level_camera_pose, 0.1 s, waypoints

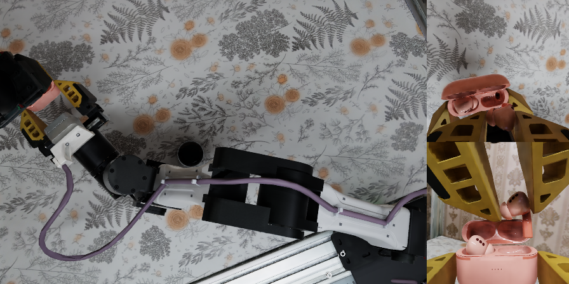R -258 604 190, -65 -30 70, 75 -13 64, 60. L -256 555 196, 11 90 43, 78 -35 52, 20. Camera 762, 1 98 20, 100 -1 0
R435651298435470570575487564060 L436639299511590543578465552020

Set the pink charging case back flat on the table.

R435651298435470570576487564054 L435640299506589545572465560014
